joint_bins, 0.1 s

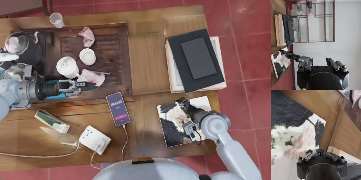R joints -89 48 25 127 -57 1 -55, 345 -208 12, 52 28 -81, 71 38 59, 0. L joints 103 30 -32 -102 -132 41 74, 364 142 360, 0 -100 1, 0 1 100, 43. Camera 166 15 1139, 22 -2 -98, -8 -100 0

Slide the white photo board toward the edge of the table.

122 127 131 130 128 129 131 0 128 128 128 128 128 128 128 125
